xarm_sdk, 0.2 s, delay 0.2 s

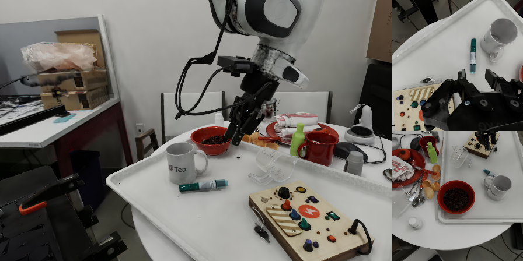R 538 -41 159, -39 26 -88, 56 83 0, 41. Camera 155 -369 396, 59 71 -39, 75 -66 -7
arm.set_servo_cartesian([537.6, -41.2, 159.2, 179.8, -27.9, 146.3])
arm.set_gripper_position(419)

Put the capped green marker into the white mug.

arm.set_servo_cartesian([545.6, -28.3, 120.0, 180.3, -28.0, 143.6])
arm.set_gripper_position(412)
